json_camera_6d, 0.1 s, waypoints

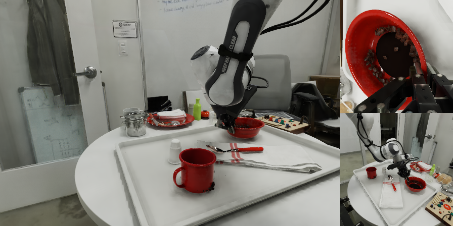R 245 63 740, 46 72 52, -64 68 -36, 7. Camera 311, -3 -97 -26
{"arm": {"position": [0.245, 0.063, 0.740], "rotation": [0.610, 0.168, -0.774, -0.642, 0.677, -0.359], "gripper": 0.007}}

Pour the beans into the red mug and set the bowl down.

{"arm": {"position": [0.238, 0.063, 0.743], "rotation": [0.635, 0.176, -0.752, -0.635, 0.674, -0.377], "gripper": 0.040}}
